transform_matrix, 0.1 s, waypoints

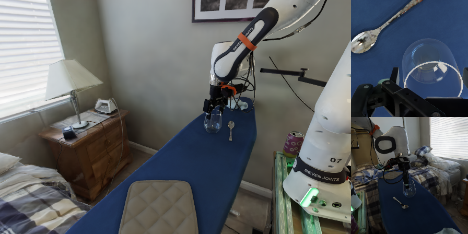R 390 -193 75, 3 -3 -100, 44 90 -1, 88. Camera 207 597 454, 41 -80 -43, -89 -45 -1
matrix: -0.896 0.442 0.034 0.390 0.441 0.897 -0.030 -0.193 -0.043 -0.012 -0.999 0.075; gripper: 0.088

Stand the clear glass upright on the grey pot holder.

matrix: -0.897 0.440 0.047 0.397 0.439 0.898 -0.029 -0.196 -0.055 -0.005 -0.998 0.070; gripper: 0.048
